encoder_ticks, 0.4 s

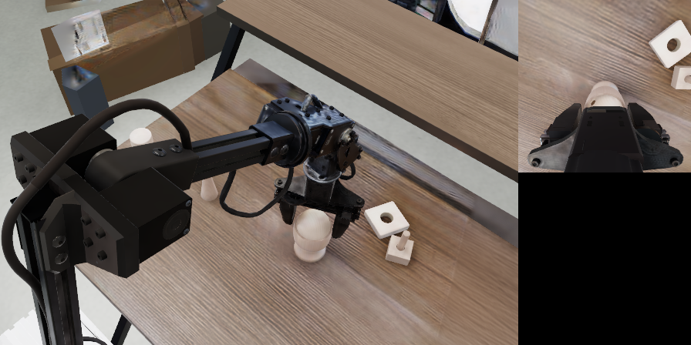R joints -3 14 14 3 62 -28, 326 -13 72, 0 0 -100, 37 -93 0, 49. Camera 23 -176 596, 47 39 -79, 63 -77 0
2012,2204,2205,2088,2754,1732,49

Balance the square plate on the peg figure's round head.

2005,2177,2177,2084,2791,1721,49
